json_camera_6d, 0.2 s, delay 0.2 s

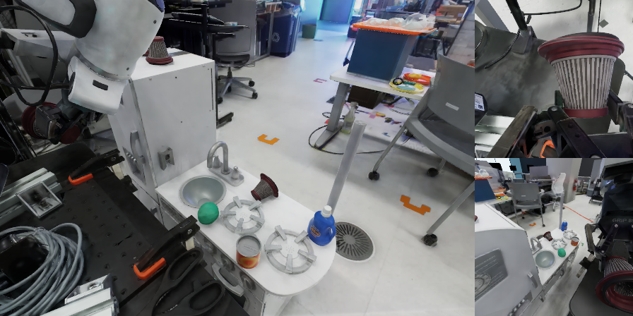R -353 -50 492, -67 52 52, 33 -41 85, 49. Camera 595, 3 -81 -59
{"arm": {"position": [-0.353, -0.050, 0.492], "rotation": [-0.660, -0.744, -0.105, 0.331, -0.414, 0.848], "gripper": 0.049}}

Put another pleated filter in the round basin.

{"arm": {"position": [-0.295, -0.075, 0.515], "rotation": [-0.790, -0.545, -0.281, 0.181, -0.645, 0.742], "gripper": 0.009}}
